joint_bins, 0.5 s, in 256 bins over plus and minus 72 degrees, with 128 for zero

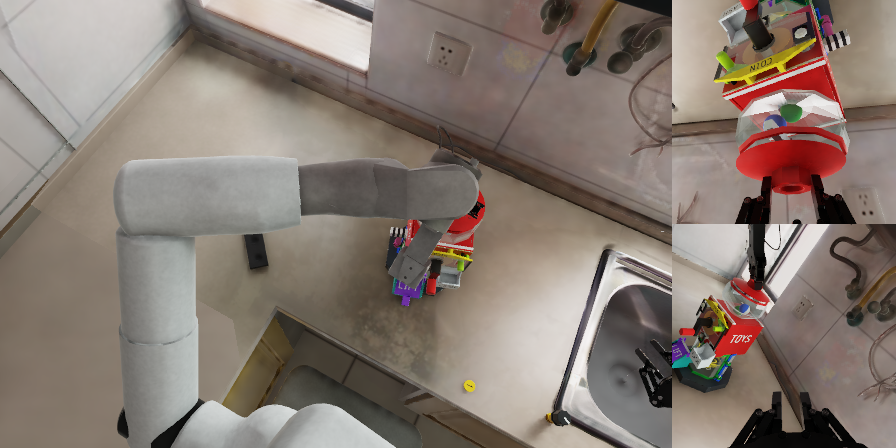R joints 125 105 -123 -97 59 -29 58, 411 -339 326, 56 83 -8, 71 -42 56, 16. L joints -135 15 116 -83 -4 -32 -63, 510 13 331, 51 -5 -86, 10 100 0, 36. Camera 99 26 1024, 36 19 -91, 47 -88 0

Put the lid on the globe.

128 128 128 128 128 128 128 60 126 127 131 127 128 129 131 0
